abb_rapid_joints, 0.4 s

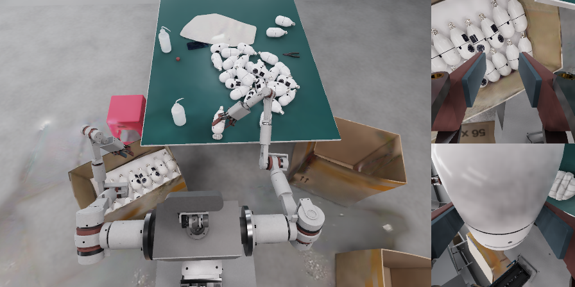R joints 159 -93 -80 -52 46 124 16, 564 -90 127, -19 74 -65, 8 -65 -76, 65. L joints -120 -78 91 -121 -42 140 -36, 459 408 32, 8 -25 -97, 8 -96 25, 35. Camera -118 -49 1188, 48 -2 -88, -4 -100 0
T_ROB_R: MoveAbsJ [158.5,-92.9,-79.7,-51.7,46.3,123.9,15.9], vmax, fine, tool0;
T_ROB_R: g_MoveTo 64.9;
T_ROB_L: MoveAbsJ [-119.8,-78.1,91.5,-121.4,-42.1,139.6,-36.5], vmax, fine, tool0;
T_ROB_L: g_MoveTo 35.1;

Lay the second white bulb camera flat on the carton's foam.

T_ROB_R: MoveAbsJ [157.3,-93.3,-79.0,-51.6,48.6,125.1,10.3], vmax, fine, tool0;
T_ROB_R: g_MoveTo 23.9;
T_ROB_L: MoveAbsJ [-125.5,-89.3,98.3,-122.0,-39.3,139.7,-43.8], vmax, fine, tool0;
T_ROB_L: g_MoveTo 35.7;
